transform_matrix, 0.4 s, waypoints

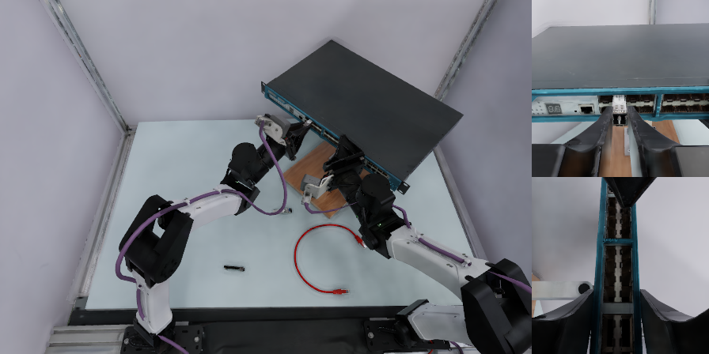R 397 -156 292, 93 38 4, -3 -2 100, 42. L 450 -66 311, 65 -70 30, -72 -69 -5, 13. Camera -124 20 925, 56 2 -83, -2 -100 -3
right matrix: -0.377 -0.035 0.925 0.397 0.926 -0.021 0.377 -0.156 0.006 0.999 0.040 0.292; gripper: 0.042
left matrix: -0.243 -0.724 0.645 0.450 0.185 -0.688 -0.702 -0.066 0.952 -0.051 0.301 0.311; gripper: 0.013

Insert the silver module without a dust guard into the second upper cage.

right matrix: -0.391 -0.028 0.920 0.402 0.920 -0.027 0.391 -0.151 0.014 0.999 0.036 0.293; gripper: 0.035
left matrix: -0.232 -0.726 0.647 0.452 0.187 -0.686 -0.703 -0.068 0.955 -0.042 0.295 0.312; gripper: 0.000
